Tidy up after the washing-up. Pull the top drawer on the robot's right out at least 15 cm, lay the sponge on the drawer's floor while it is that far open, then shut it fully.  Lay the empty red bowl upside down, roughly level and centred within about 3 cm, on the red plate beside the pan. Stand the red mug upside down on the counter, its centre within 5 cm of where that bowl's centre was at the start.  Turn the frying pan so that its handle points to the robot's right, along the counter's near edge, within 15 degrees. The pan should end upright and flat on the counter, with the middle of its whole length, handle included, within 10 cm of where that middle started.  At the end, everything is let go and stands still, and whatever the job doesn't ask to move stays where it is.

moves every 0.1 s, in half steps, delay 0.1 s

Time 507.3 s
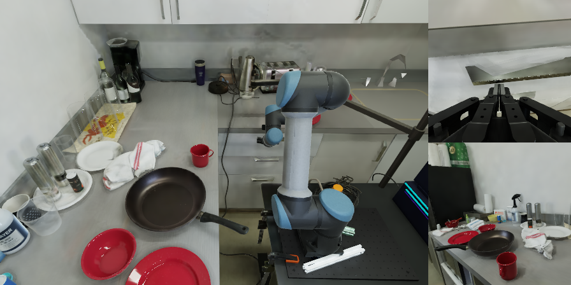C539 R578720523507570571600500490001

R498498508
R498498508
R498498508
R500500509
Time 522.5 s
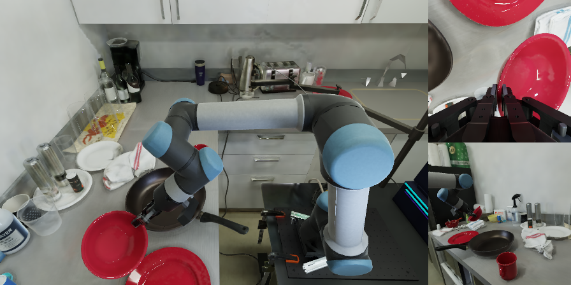C539 R447650343428568487482464409006

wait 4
R507500490510492507494
R514496482519484515494
R515496481521484516494
R520492475529478522494
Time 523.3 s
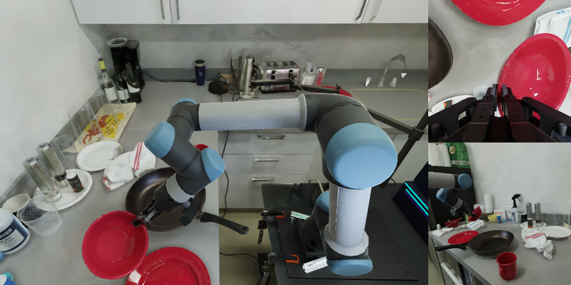C539 R448650342426566487487467407006

R524490472533474524494
R520492475529478522494
R524490472533474524494
R526490468533472527494
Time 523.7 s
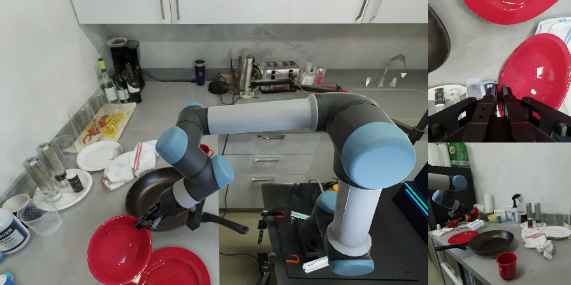C539 R450649340421561488498478403006

R521492473529476522494
R525490470530474525494
R526490468533472527494
R521490473529478522494
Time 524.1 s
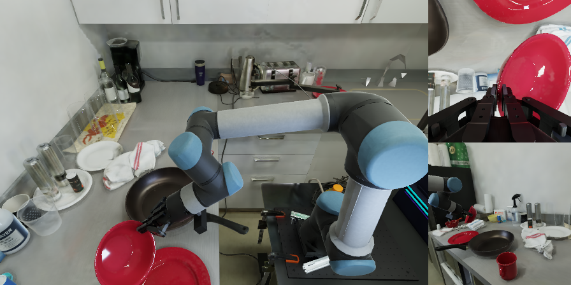C539 R453648337417554486510491401006

R523490469532474526494
R526492468535474528494
R527494467542472531494
R529496466546472533494
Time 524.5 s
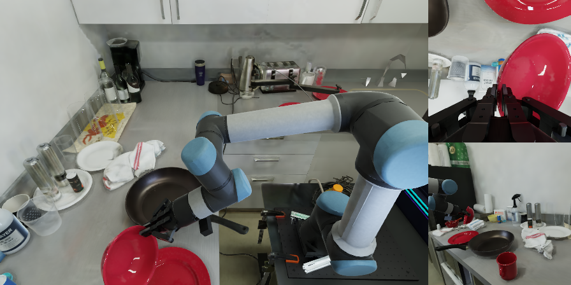C539 R455647333413547484521506402006

R528500465550474533494
R527504467554478535494
R525510470556482536494
R524514472558484535494
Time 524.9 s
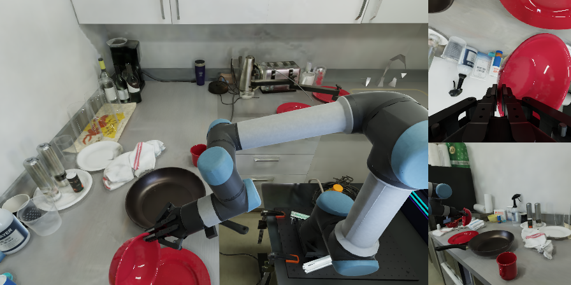C539 R459647329409537484528530409006

R523516474558486535494
R522516475558488535494
R522518475558488535494
R521518477557488537494
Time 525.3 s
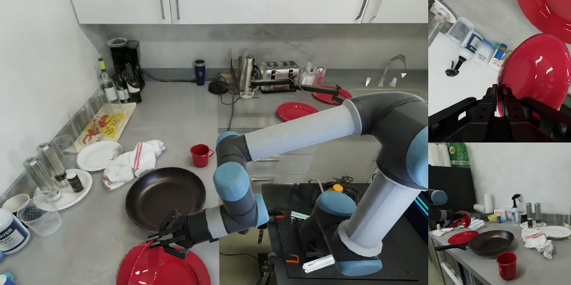C539 R461649327405527486527554421006

R521518477557488537494
R522518475557488537494
R520518475558490535494
R520518475560490536494
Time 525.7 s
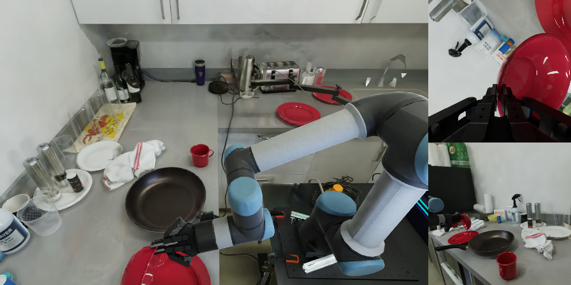C539 R464652324402515487521575437006

R520518475560490536494
R522518475560490536494
R522520475558490535494
R522522475558488535494
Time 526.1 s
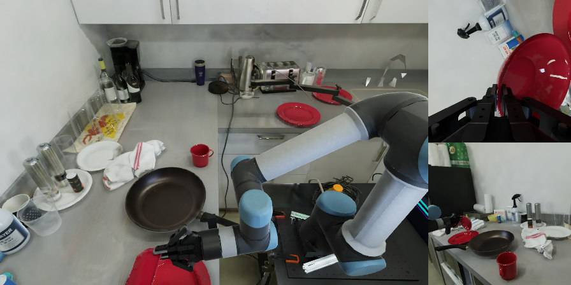C539 R466653321401504485510591459006

R520524475558488535494
R521524473558488535494
R519528476555490533494
R518534478549490531494
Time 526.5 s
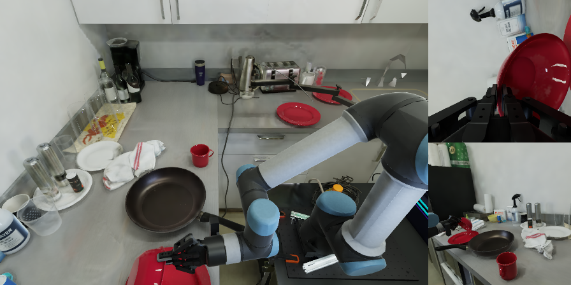C539 R468655319402495480499598479006

R513540484535494523494
R509546491524496515494
R505550496514498507494
R501544498507500504494
